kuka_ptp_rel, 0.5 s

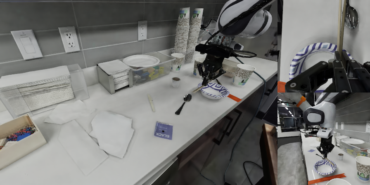R joints -6 -2 -20 -141 14 136 70, 432 -172 78, 4 18 -98, 96 -27 -1, 9. Camera 395 498 405, 45 -70 -55, -84 -54 0

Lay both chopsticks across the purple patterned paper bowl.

PTP_REL {A1 -1.76, A2 -1.06, A3 -1.51, A4 -1.17, A5 -0.96, A6 -0.22, A7 -2.53}
GRIP(0.4)
